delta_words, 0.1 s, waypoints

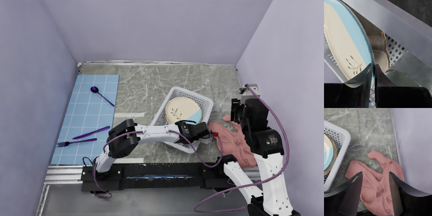R 352 653 377, 21 47 86, 96 -25 -10, 45. L 147 868 393, 29 77 57, -11 62 -78, 6. Camera 970, 2 86 50, 100 -2 0

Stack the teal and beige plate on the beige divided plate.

R right 0 tipaway 0 open 1 L left 1 down 1 near 2 tipaway 0 close 6
